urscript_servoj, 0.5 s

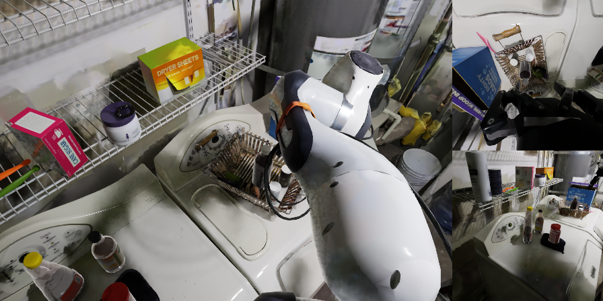R joints -61 8 5 -99 18 118 -58, 417 -509 301, 32 0 -95, 7 100 2, 87. Camera 138 -9 908, 48 -45 -75, -68 -73 0
servoj([-1.0591, 0.1366, 0.0872, -1.7304, 0.3092, 2.0600, -1.0116])
rq_move(0)

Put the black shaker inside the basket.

servoj([-1.0555, 0.1280, 0.0836, -1.7402, 0.3062, 2.0612, -1.0084])
